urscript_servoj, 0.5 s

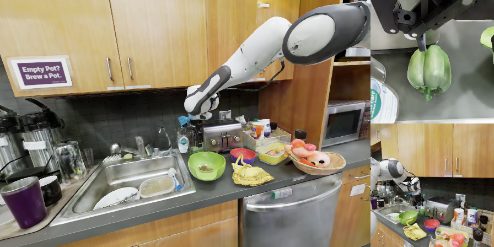R joints 25 44 -13 -80 4 128 118, 733 191 120, 12 -6 -99, -96 25 -13, 87. Camera 80 537 409, 90 -38 -21, -40 -91 -8
servoj([0.4425, 0.7677, -0.2226, -1.3881, 0.0638, 2.2373, 2.0631])
rq_move(1)

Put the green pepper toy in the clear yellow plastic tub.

servoj([0.3924, 0.9801, -0.2145, -1.0509, 0.0711, 2.1043, 2.0564])
rq_move(0)
